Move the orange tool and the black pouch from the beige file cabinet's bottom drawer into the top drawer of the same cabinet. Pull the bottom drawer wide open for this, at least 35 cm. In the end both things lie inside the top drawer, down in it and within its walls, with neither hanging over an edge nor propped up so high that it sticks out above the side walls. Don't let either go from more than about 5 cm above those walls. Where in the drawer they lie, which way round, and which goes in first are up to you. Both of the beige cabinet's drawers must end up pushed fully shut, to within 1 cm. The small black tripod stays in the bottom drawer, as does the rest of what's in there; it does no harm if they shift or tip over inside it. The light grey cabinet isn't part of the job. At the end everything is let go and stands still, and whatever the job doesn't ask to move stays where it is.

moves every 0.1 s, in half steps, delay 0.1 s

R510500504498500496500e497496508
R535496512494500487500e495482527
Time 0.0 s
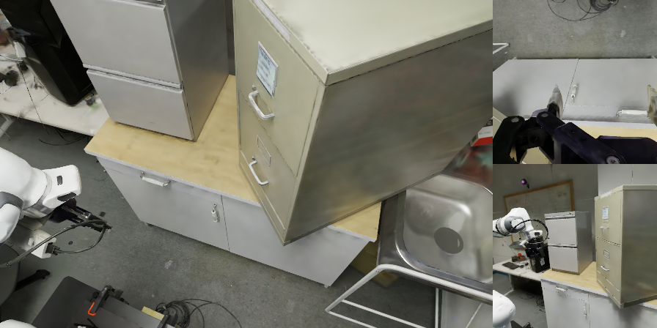C556 R403697330517598511409512539091e357646212

R575490528485498472500e492462561
R623484548475496456500e491440605
R660476572463492446500e496420651
R688472599454486441500e511410693
R706474626447478441500e538410722
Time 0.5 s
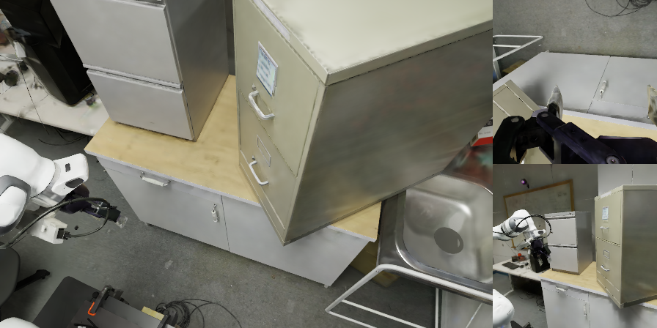C556 R422695336542591500415539534091e357640225

R714484652444470446500e571420738
R714500671444464453500e606438738
R652504635459472472500e593462676
R646516640463470479500e613480663
R647520646467464482500e625496647
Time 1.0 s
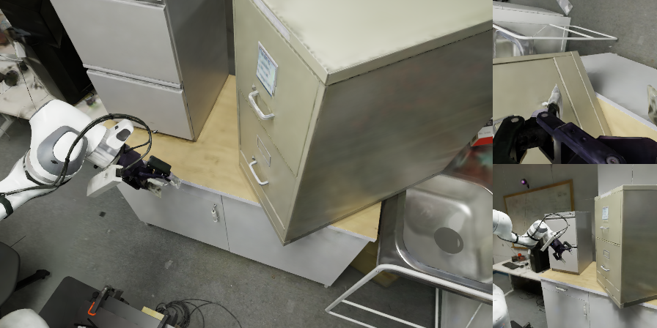C556 R455697359568572486428569504091e368629258

R658526655468458483500e641510637
R656542654472460488500e651522625
R642548638479466492500e645530607
R618542614486472496500e625532583
R584526585491480499500e594528554
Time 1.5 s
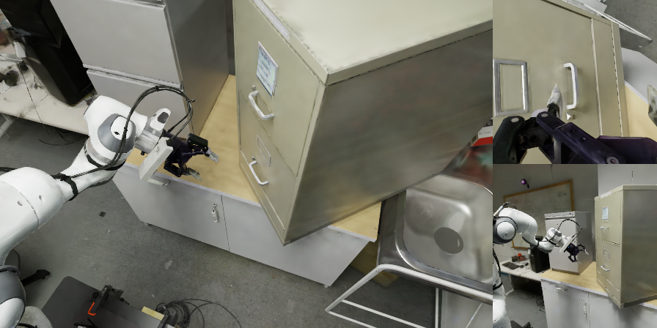C556 R480704381577563491437574477091e387630276

R552504556497486501500e560518528
R527490536498492499500
R511482524498494499500
R506482518
R506482513
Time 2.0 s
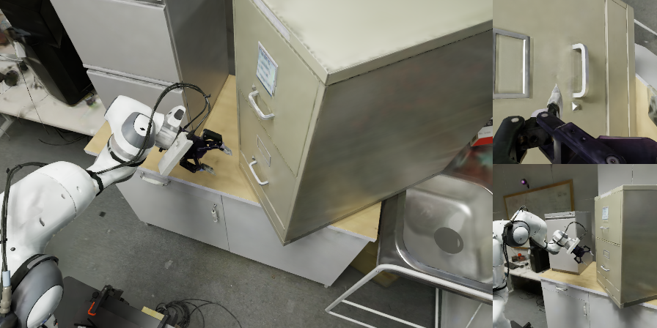C556 R486707387577563494438573473091e396633282

R509486508
R510488506
R508494503
R504500500
R502502501
